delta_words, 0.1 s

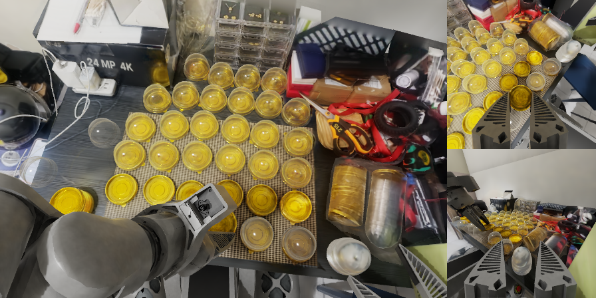R 265 500 -5, -42 38 82, 89 1 46, 91. L 1 543 74, 36 90 24, 57 -1 -82, 55. Camera 611, 2 93 38, 100 -2 0

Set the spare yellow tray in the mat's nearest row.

R right 0 tipaway 0 open 1 L right 6 down 1 near 11 tipleft 1 close 5
